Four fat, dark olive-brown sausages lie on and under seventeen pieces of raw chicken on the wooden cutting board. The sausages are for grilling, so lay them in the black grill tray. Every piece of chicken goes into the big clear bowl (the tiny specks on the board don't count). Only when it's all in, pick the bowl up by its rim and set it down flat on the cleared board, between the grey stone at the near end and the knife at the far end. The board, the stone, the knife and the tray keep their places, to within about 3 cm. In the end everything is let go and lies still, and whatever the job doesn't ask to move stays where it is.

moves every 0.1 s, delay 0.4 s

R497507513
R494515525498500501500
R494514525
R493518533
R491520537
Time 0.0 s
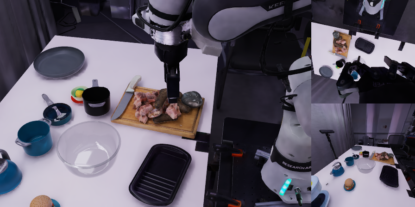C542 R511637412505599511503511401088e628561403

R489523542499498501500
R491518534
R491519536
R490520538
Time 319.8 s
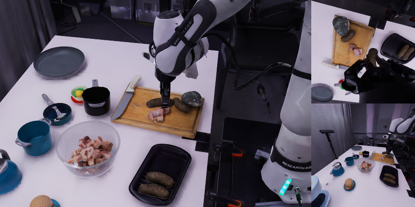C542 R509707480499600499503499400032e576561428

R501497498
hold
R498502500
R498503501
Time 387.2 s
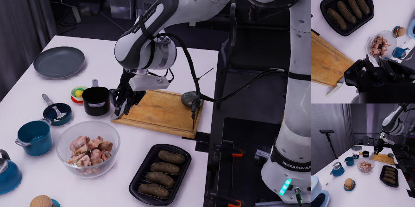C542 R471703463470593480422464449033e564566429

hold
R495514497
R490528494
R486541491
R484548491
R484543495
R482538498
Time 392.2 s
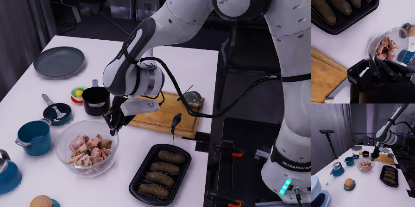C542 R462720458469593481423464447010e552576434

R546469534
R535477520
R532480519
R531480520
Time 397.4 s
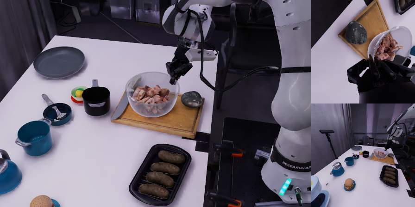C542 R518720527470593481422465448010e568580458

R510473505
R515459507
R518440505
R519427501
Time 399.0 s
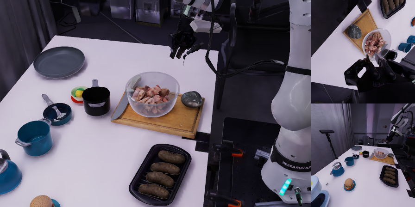C542 R520691532469593482423464447031e577568447

R500498498
hold
hold
R500502501
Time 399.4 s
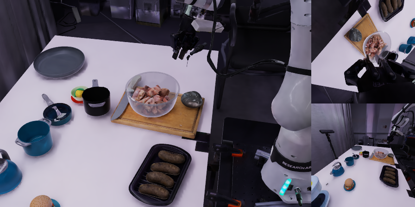C542 R522690530470593480422464449031e578568446

R499501502
R499501502
R499501502
R499501502
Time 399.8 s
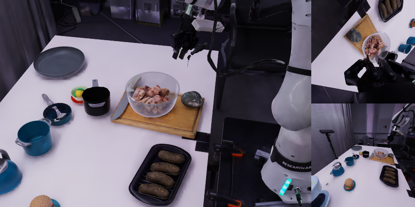C542 R522690529470593480422464449031e578567446

R499501502
R499501502
R499501502
R499501502
R499501502
R499501502
R499501502
R499501502
R499501502
R499501502
R499501502
R499501502
R499501502
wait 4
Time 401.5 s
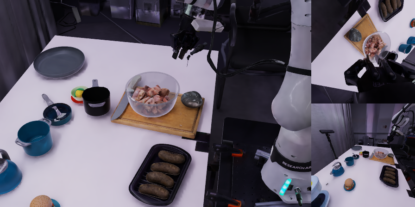C542 R522690530470593480422464449031e578568446

done
